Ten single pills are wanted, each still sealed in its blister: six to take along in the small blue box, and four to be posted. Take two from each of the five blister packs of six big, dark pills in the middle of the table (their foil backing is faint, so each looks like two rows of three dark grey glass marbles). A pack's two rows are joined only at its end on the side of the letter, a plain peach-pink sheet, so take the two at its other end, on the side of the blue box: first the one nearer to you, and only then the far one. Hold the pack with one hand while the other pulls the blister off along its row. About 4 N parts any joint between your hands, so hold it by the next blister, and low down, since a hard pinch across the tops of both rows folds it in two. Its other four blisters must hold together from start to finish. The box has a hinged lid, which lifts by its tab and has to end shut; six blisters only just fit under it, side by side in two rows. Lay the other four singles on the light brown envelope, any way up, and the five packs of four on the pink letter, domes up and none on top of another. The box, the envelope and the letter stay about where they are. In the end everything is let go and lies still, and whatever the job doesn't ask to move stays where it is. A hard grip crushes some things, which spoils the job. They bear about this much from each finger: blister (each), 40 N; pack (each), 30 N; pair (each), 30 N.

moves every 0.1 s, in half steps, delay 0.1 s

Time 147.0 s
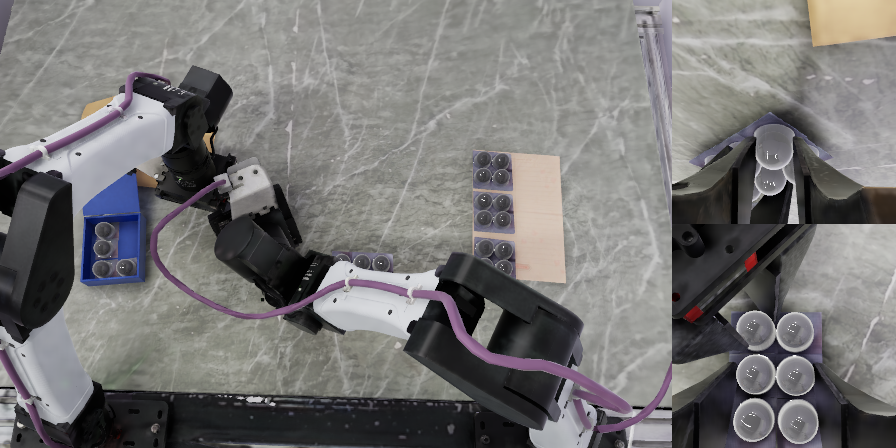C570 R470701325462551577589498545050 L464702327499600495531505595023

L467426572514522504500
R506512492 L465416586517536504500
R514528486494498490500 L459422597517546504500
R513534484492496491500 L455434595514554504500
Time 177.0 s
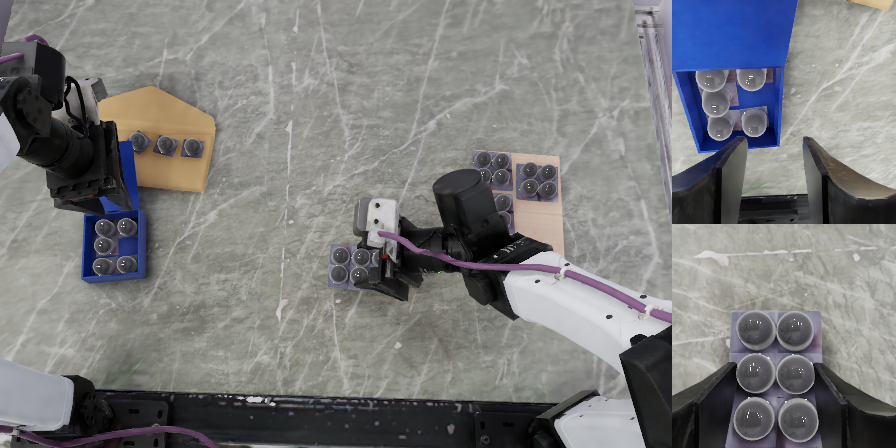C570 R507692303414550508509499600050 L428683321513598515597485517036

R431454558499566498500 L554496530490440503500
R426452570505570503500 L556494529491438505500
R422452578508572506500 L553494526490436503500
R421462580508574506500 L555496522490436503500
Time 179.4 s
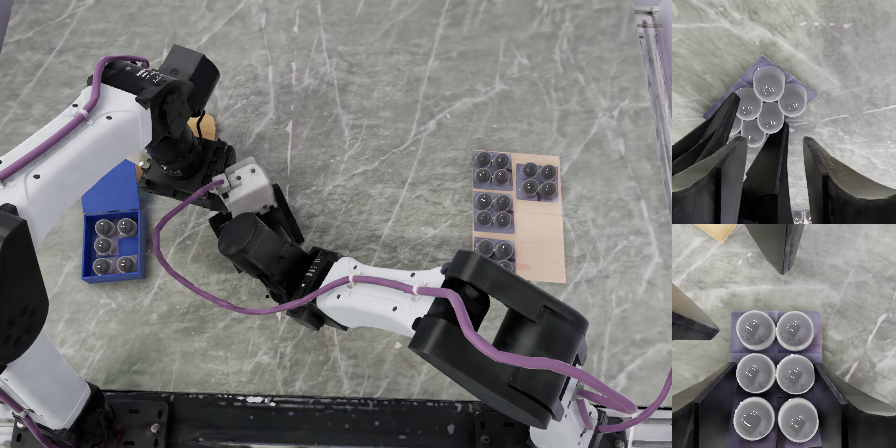C570 R470703324459555572586498551050 L464689327501600502531498595037

R495486509511512507500 L502540499497498505500
R496486508509512505500 L500536497497496505500
R496486508509512505500 L499532496495496507500
R496486508508510506500 L499526496495498507500
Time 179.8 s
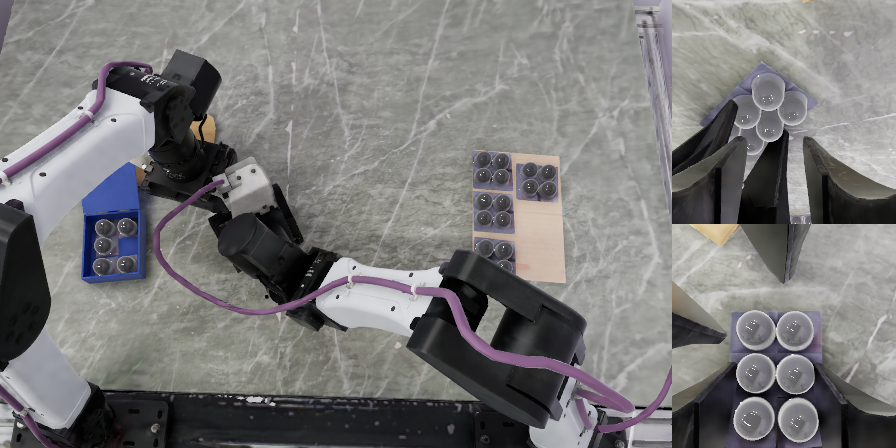C570 R470703324459555573587498550050 L464691327501600502531498595037

R498486507507508505500 L500522497495498507500
R498488507505506503500 L500522497497498505500
R499492506504504502500 L500520497497498505500
R498496501 L500516497498498507500
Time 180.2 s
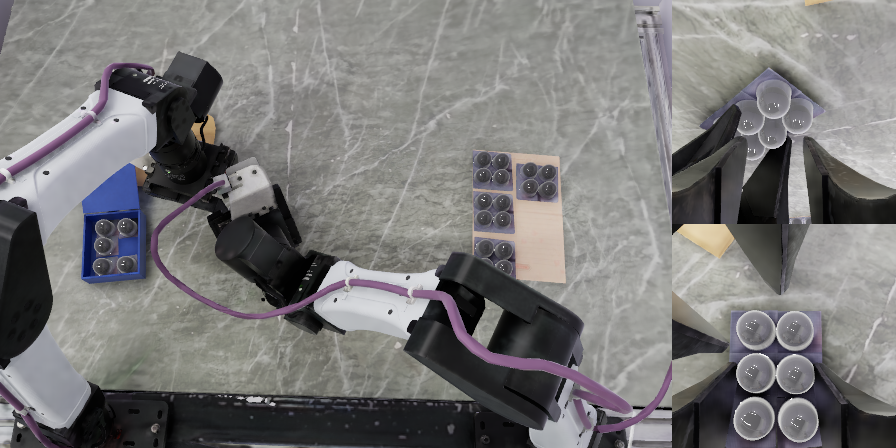C570 R470701325461551577589498546050 L465693327501600501531499595037

L497512497498498504500
L497506497
L496502498
hold
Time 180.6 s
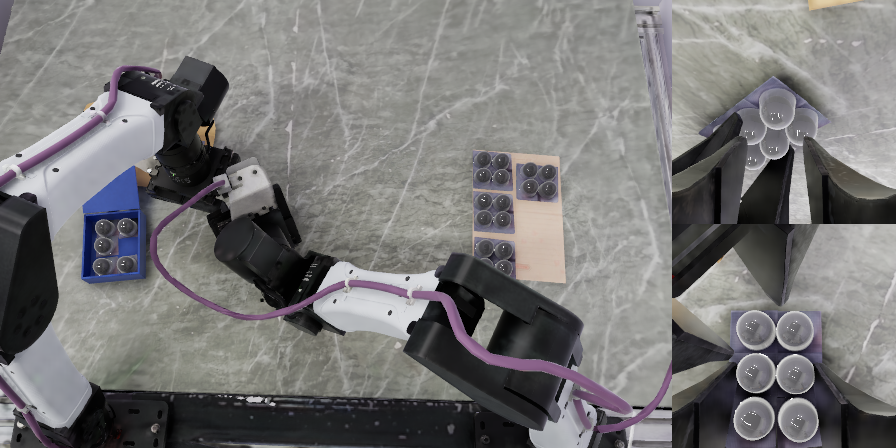C570 R470701325462550577589498546050 L465694326499600500530500595037

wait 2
L500500503
L498500504500498500500
L498512504
L498526504
L498538504
L498546504
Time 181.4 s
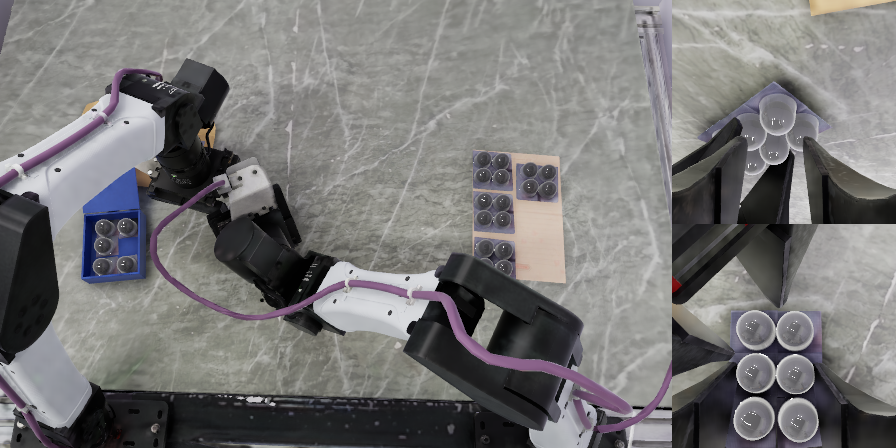C570 R470701325462550577589498546050 L465696326498600500530500595037

L499534506
L501522507
L501510504
L501506504
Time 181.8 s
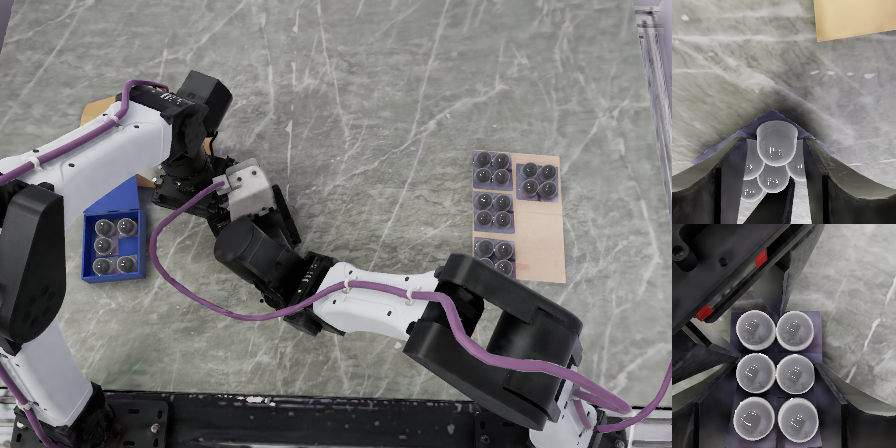C570 R470701325461551577589498546050 L464701326498600500530501596037

L500502503
hold
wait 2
L500500500500500500494
L500500500500500500494
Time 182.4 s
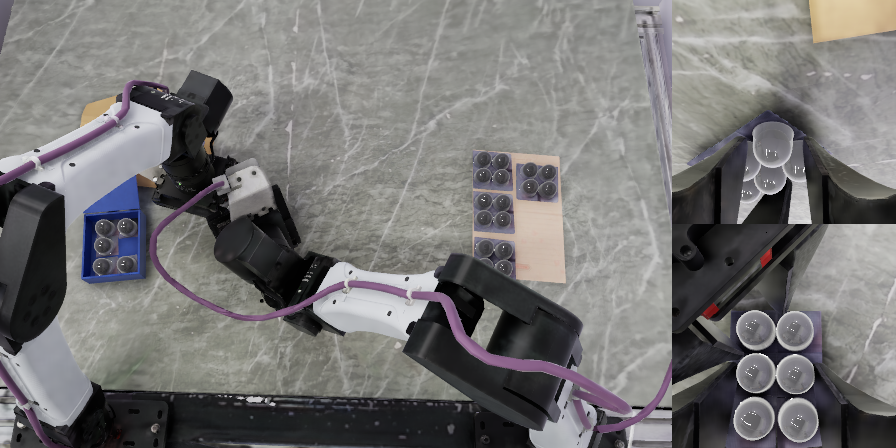C570 R469701325461551577589498546050 L464701327498600500530500596036

L500500500500500500488
L498500501500500500488
L500500500500500500488
L501500502500500500489
